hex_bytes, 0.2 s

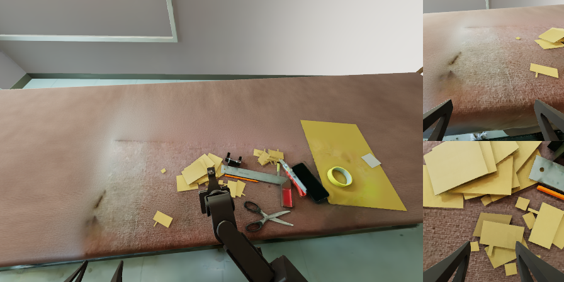R 14 607 152, -9 91 39, 98 1 19, 55. L -308 582 -53, 0 35 94, 100 3 -1, 99. Camera 658, 1 84 55, 100 -1 0

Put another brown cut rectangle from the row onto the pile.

82491582177481795E6FE800800800800800800026
